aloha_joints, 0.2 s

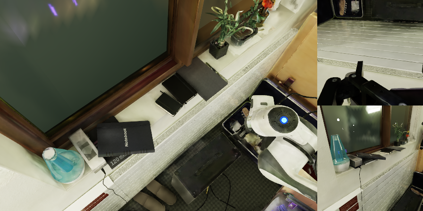R joints -1 -26 -11 -145 -26 132 7, 444 -144 75, 19 -30 -94, 6 96 -29, 88. Camera 410 350 944, 34 -30 -89, -67 -74 0
[-0.019, -0.460, -0.188, -2.530, -0.451, 2.306, 0.119, 1.00]

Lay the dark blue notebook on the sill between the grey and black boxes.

[0.009, -0.417, -0.129, -2.545, -0.714, 2.329, 0.266, 1.00]
